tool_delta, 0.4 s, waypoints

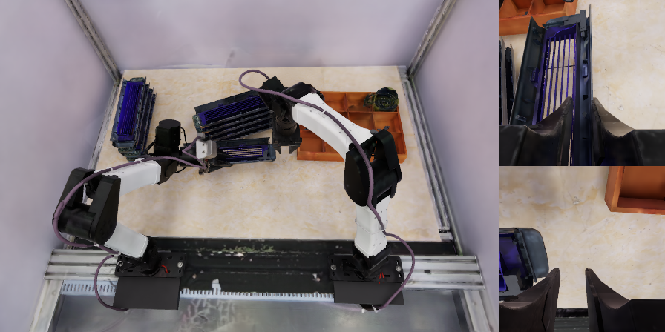R 60 827 507, 1 97 25, 100 0 -2, 26. L -108 835 474, 96 25 10, 4 21 -98, 18. Camera 956, -5 88 48, 100 6 0

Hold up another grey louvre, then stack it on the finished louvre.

R532552485502514507501 L500502491506493492482
